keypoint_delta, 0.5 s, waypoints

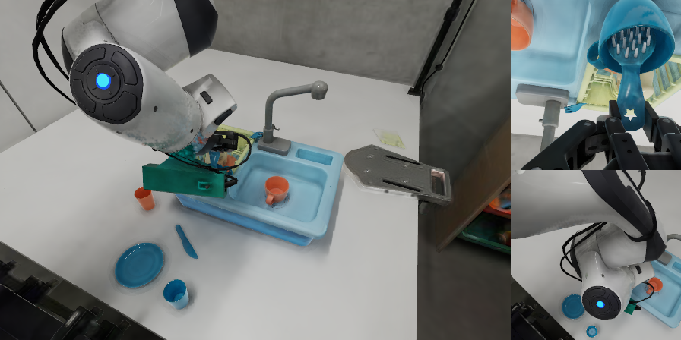R -90 366 444, 12 75 65, -99 2 17, 26. Camera 545, 0 70 71, 100 0 0

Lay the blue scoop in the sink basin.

R585454520465531463517529455
